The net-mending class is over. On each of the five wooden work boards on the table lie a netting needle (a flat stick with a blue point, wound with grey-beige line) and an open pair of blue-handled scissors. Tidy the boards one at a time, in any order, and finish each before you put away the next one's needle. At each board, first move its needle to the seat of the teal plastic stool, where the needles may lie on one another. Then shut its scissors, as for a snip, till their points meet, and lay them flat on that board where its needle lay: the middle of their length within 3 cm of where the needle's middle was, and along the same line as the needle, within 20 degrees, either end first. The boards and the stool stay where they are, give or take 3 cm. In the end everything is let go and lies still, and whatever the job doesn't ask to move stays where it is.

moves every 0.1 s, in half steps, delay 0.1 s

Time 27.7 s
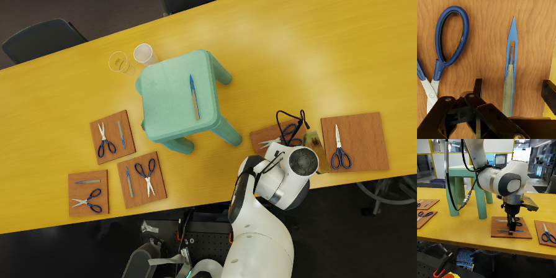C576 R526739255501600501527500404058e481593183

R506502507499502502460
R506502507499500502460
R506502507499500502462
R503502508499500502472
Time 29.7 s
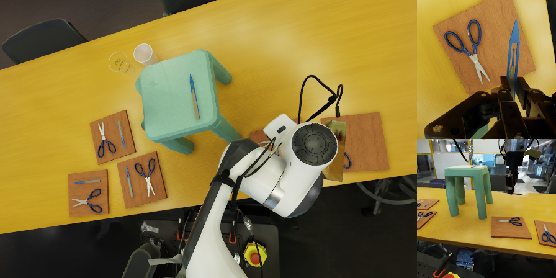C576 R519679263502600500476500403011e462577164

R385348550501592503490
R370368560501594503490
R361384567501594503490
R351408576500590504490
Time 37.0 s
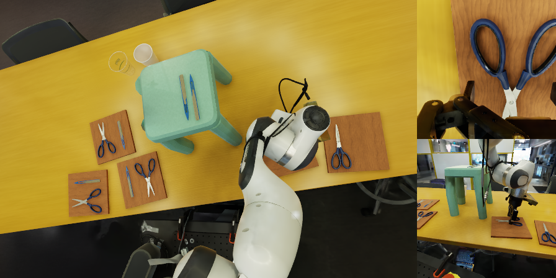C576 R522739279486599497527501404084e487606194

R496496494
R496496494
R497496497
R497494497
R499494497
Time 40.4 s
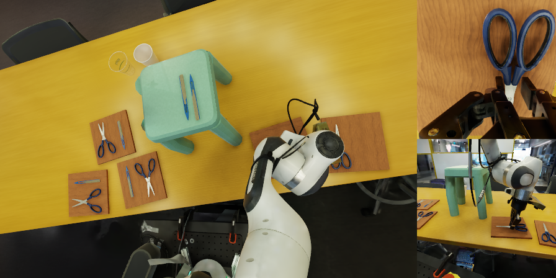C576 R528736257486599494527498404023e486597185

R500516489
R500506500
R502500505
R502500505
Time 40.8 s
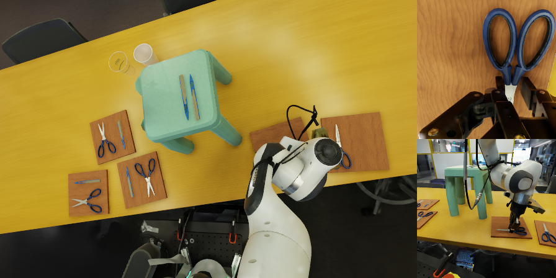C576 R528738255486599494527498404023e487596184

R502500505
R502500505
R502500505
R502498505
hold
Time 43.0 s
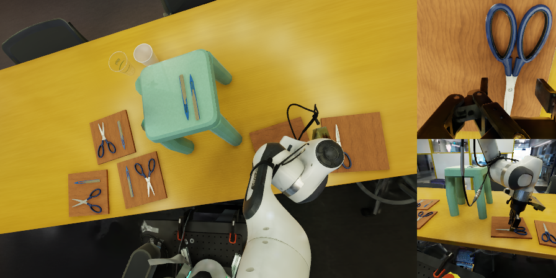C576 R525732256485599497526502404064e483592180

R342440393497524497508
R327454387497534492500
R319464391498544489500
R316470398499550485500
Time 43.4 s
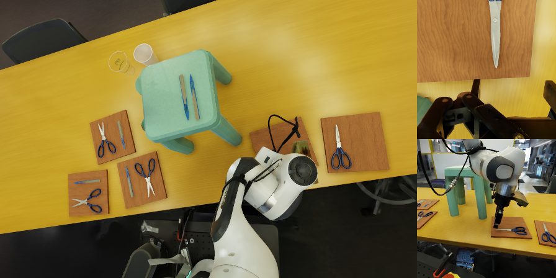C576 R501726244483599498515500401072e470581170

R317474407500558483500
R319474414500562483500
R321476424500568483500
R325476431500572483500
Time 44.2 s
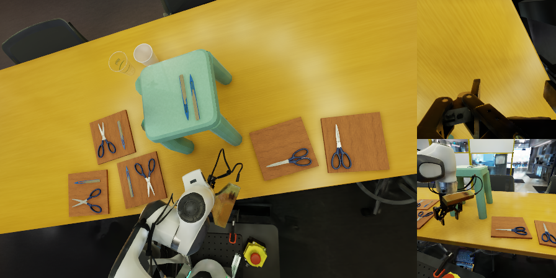C576 R444724225493600499453496412072e440573149

R325486483501578485500
R324488491502576490500
R320490502500574494500
R313492513501570496500
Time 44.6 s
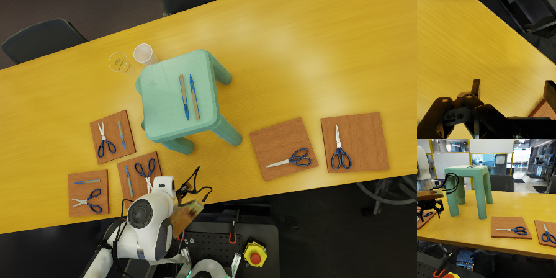C576 R418723221500600500425499434072e432574144

R307496523501564498500
R303502528497560501500
R310504537497552507500
R343506537496542511500e612530694
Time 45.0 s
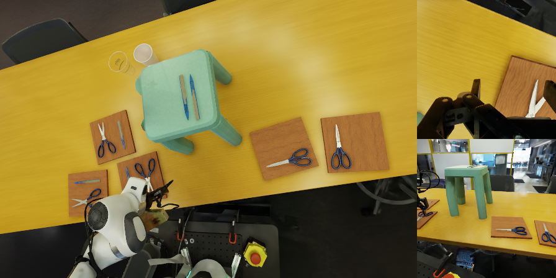C576 R395723223506600503412506454072e433575152

R324510540495544513500e592550708
R321520543491538512500e557570706
R322534541490532509500
R348552541490524503500
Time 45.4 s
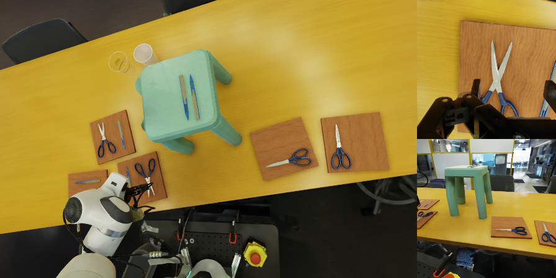C576 R371723228500600503405500468072e441580174

R376564540492516499500
R418574535495512496500
R451580528498508495500
R476572523500506496500
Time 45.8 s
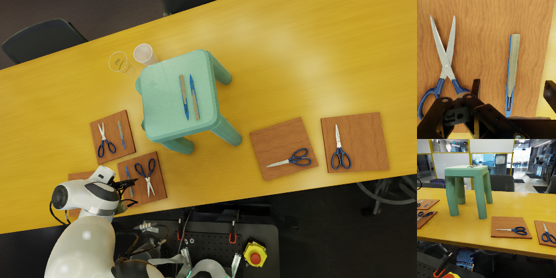C576 R356731231498600499404498473072e438590190

R489560517500506496500
R494538515501506496500
R494522515503506497500
R495512513506504496500
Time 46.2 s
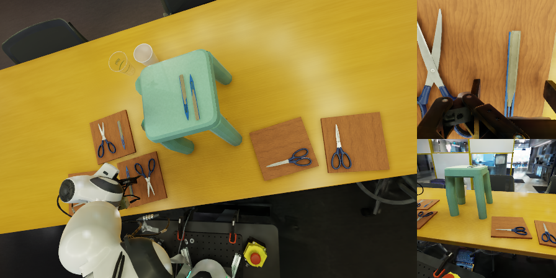C576 R355737232498600497404498473072e437595196

R495510513506504496500
R496508511506504496500
R498510510506504496500
R499508508503504497500
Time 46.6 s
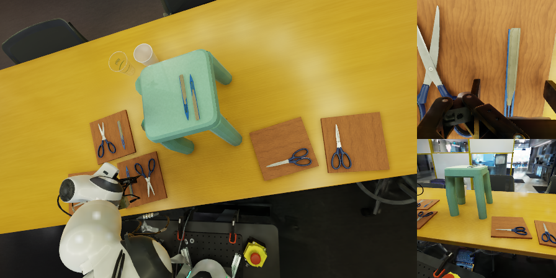C576 R355738233499600498403499474072e436595197

R498506506
R499504504
hold
hold
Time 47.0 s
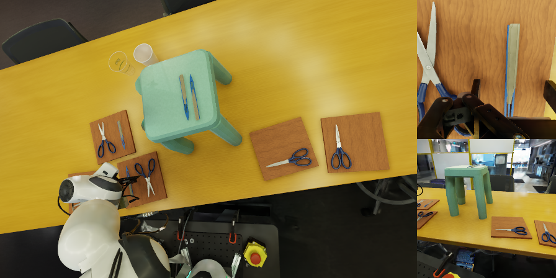C576 R354738234500600499403499475072e435596197

hold
hold
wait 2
R503498497501496498460
R503498497501494498460
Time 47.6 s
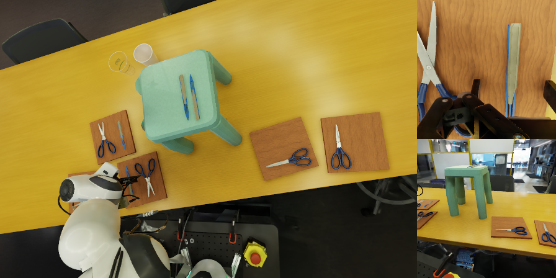C576 R354739234500600499403500475068e435596197

R501498496500496500460
R501498496500496500460
R501498498500496500460
R505500498500496500462
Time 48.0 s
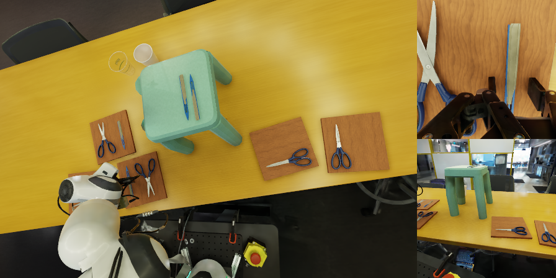C576 R354738234500600500403500474029e435596197

R510502497500498500471
R511502498500498500481
R511502498501498498489
R512502496500498500489
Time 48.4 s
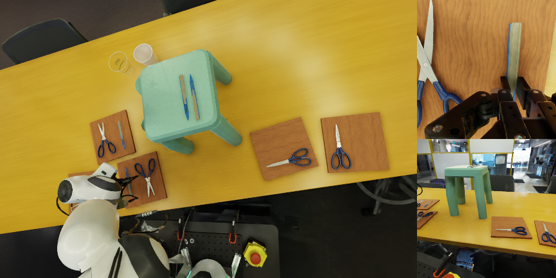C576 R353738234500600500403500474011e435596197

R512482496500498500489
R510464495
R517426500
R522390504
R539348517
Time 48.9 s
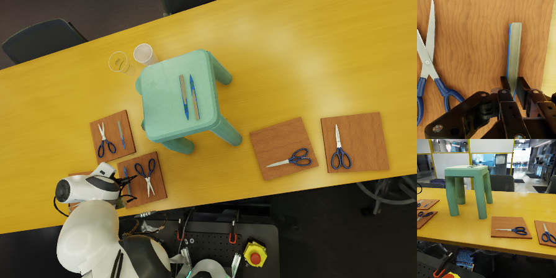C576 R353732234499600499403499475011e437593194

R555322523
R576312531504498495490
R589314536505498493490e486402304
R601324543505500493490e454420294
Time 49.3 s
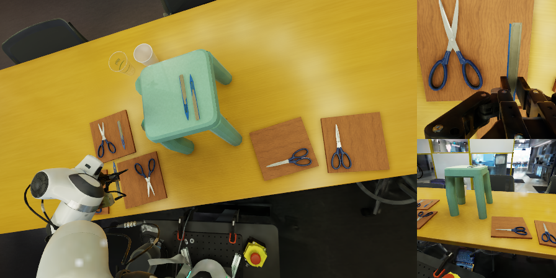C576 R358706240497600497403496476011e441583179

R605328550507500492490
R607326562509500493490
R607326568508500495490
R612338577507500498490e465488407
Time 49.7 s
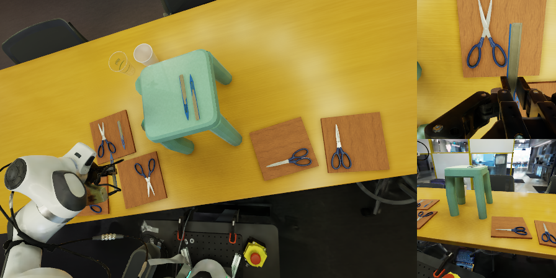C576 R372682249501600498403500477011e437575159

R614350582504502501490e481494448
R620368588
R621380593499502502490
R623394600
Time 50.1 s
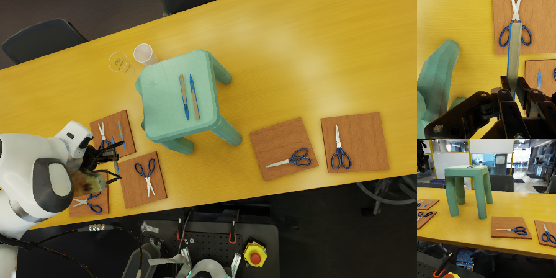C576 R390661262502600500402502480011e436574152

R628404608499500504490
R633426617498498506490
R635442624497498507490
R633466628496498509490
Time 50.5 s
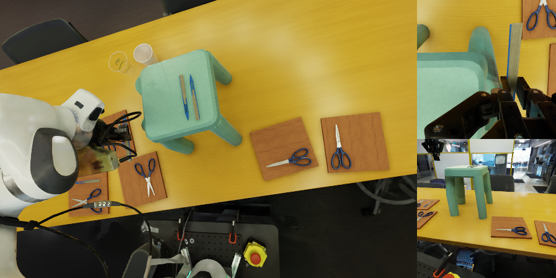C576 R411647277504600502402505483011e442575160

R631484629496496509490
R617508619496496509490
R604524610496496509490
R579542590496494509490
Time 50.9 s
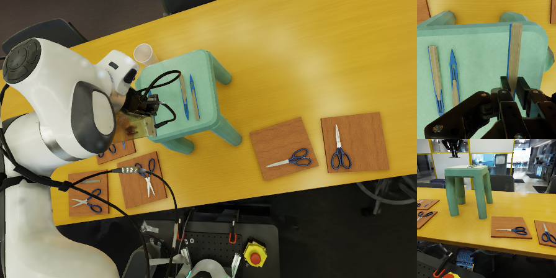C576 R432647293504600501401504485011e453579174

R558552571497494507490
R529554547498494506490
R509550531500494504490
R497536520503492503490
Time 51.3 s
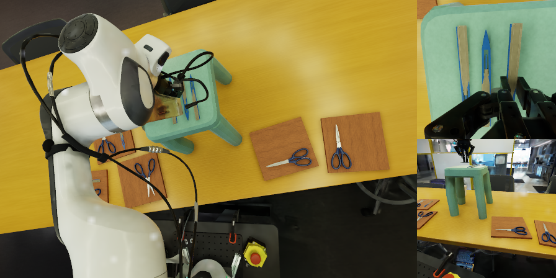C576 R440655300501600498401501485011e460584182

R495526518506494502490
R497516514506494502490
R499510513506494502490
R502508511504496501490
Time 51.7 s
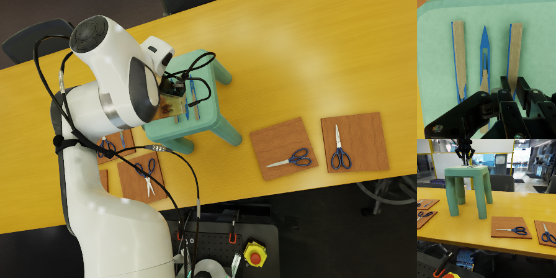C576 R439658301500600497401500484011e460585184

R502506511504496501490
R502506511504496501490e491496496
R500506511504494501490e491496496
R498504510504496501490
R497498503
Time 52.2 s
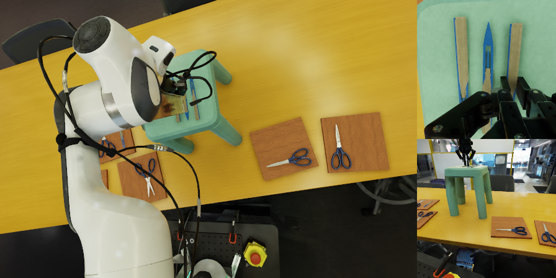C576 R439659303501600498402501483011e460586184

R496494499
R500494496
R500494496
R500496496
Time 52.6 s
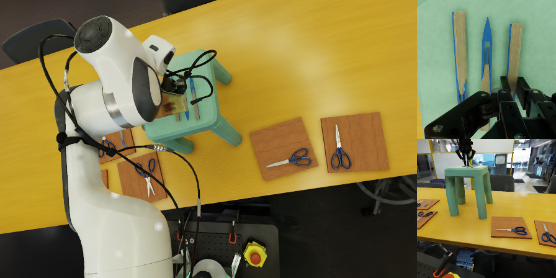C576 R439659303500600499402499482011e459586184

R500500496
R500502496
R501504496
R501504496
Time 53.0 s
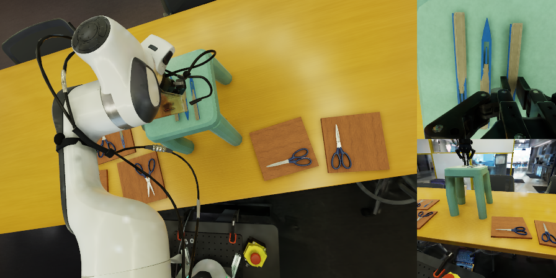C576 R439658303500600499402500482011e459585184

hold
hold
hold
hold
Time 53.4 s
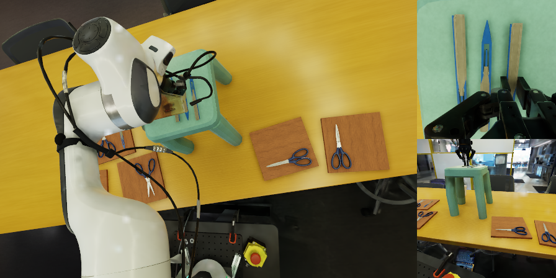C576 R439659302500600499402500482011e459585184

hold
R502500501502500501514
R500500500502500501512
R500486500500500500511
R503472499
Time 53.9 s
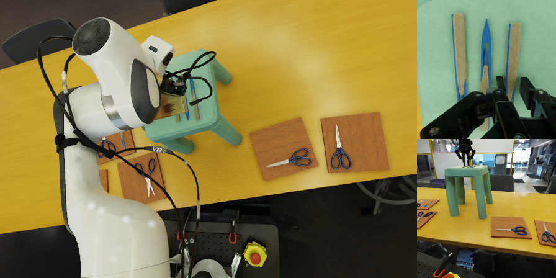C576 R439659303500600500402500482024e459585183

R487446484500500500540
R472424468498500499540
R440416432497498501540
R411416402496498500540
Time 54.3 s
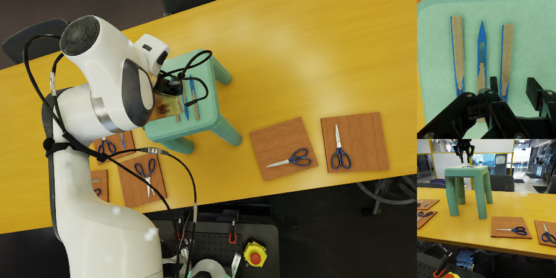C576 R435651300499600501402500482044e456582179

R391438375496496499540
R387462357496498494530
R388498349497498492522
R393522348497500492512
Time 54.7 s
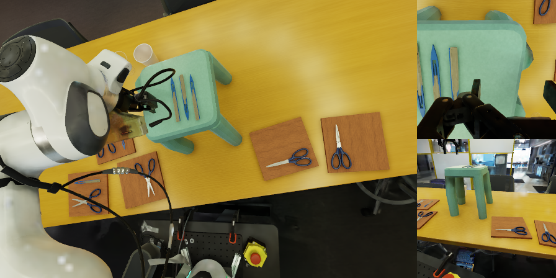C576 R416643283497600500402497479081e447577166

R400554357499500491500
R405574368503500493500
R411598381503498493500
R414614388505498493500e451502409
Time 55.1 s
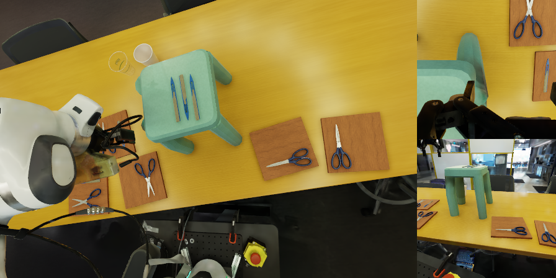C576 R399651263498600498403497478084e436574150

R422630402504496495500
R425640410
R433650423501498496500
R438658434
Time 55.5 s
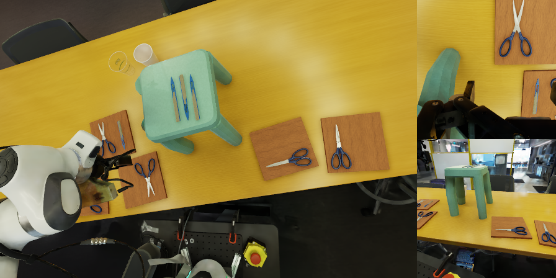C576 R388672249499600500403499475084e431574142

R440666443501498498500
R439672451
R441674463497494501500
R440676471497494503500
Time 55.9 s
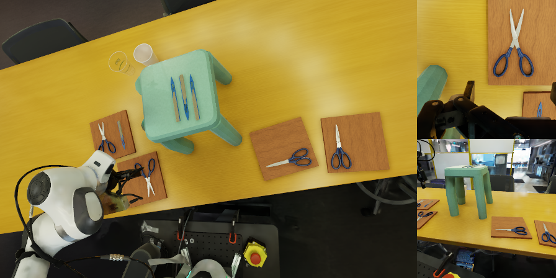C576 R385697241504600503403504475084e433574148

R439668481493496508500
R435660486491498514500
R434642492490500515500
R438630494491500514500
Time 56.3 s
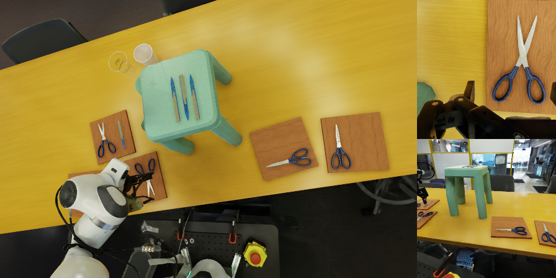C576 R384720238505600503404505473084e441578169

R444608500492500510500
R448586506495500507500
R455562513
R458544516
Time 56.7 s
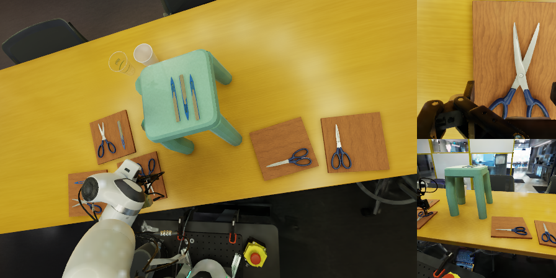C576 R382735236502600499404501472084e444585185

R462526516
R464514516
R465506514
R467504513
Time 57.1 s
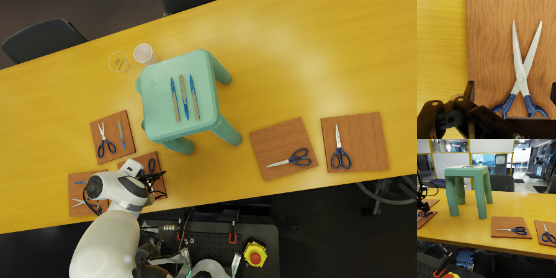C576 R381737236501600499404501473084e444588189

R468504511
R470504512
R473506509
R483506506
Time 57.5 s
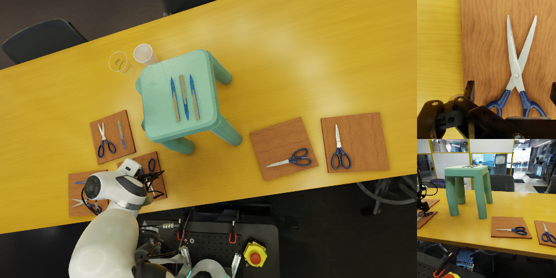C576 R378737238500600500404500472084e444588190

R492504503
hold
R506500500
R506498500
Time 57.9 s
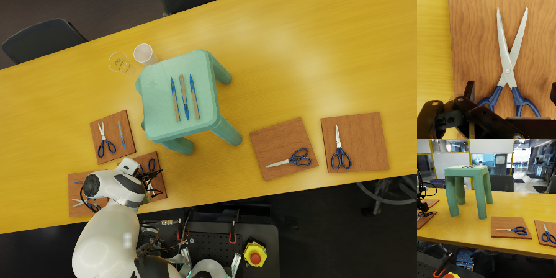C576 R376738238499600499404499473084e444590192

R507498498
R504496500
R503496499
R503496499
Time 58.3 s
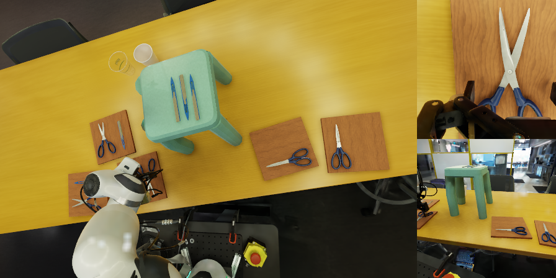C576 R377738238500600499404500473084e444590192

R503496499
R503496499
R503496499
R503496499
R503496499
R503496499
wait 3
R500500496
R500500496
hold
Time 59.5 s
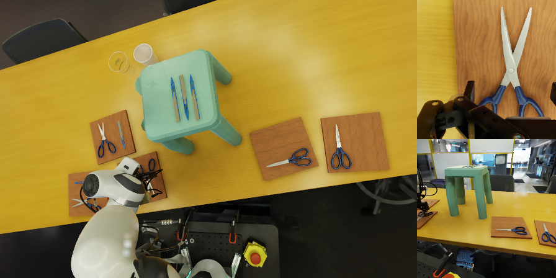C576 R377738238501600500404500473084e444590191

hold
hold
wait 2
R502502501500502500460
R504504501499504502460
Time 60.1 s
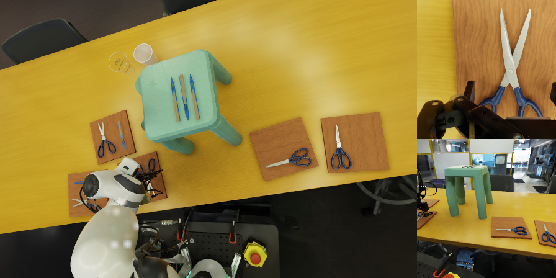C576 R377738238501600500404501472080e444589191

R504506501499504502460
R504508501499504502460
R504508501499504502460
R503506503501502503460
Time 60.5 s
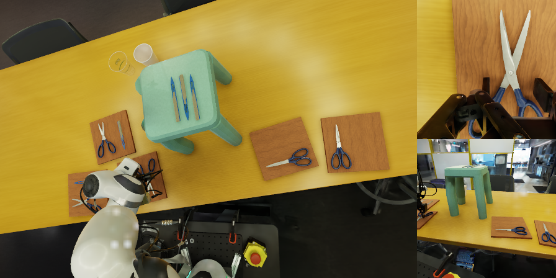C576 R377738238501600499404501473042e444589191

R501506503501502503460
R501506503501502503469
R501506503501502503478
R501506503501502503482
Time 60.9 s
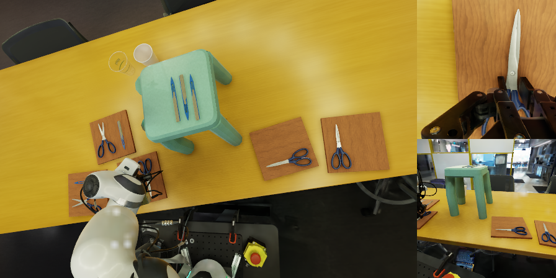C576 R377738238501600499404500474018e444589191

R499496504499502502483
R497484503500500500483
R480472501
R462458498
